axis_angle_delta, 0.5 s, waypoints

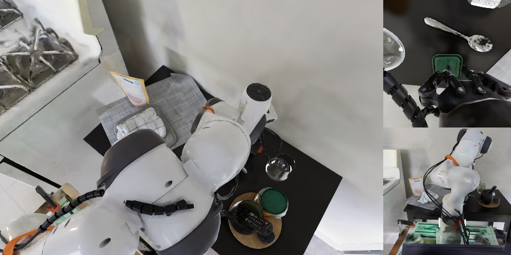R 680 -93 15, 8 0 -100, -14 99 -1, 42. Camera 232 -205 912, 35 29 -89, 64 -77 -1

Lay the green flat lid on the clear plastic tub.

position: -0.6 0.3 0.2; rotation: 0.23 0.93 -0.28 0.9; gripper: 0.0
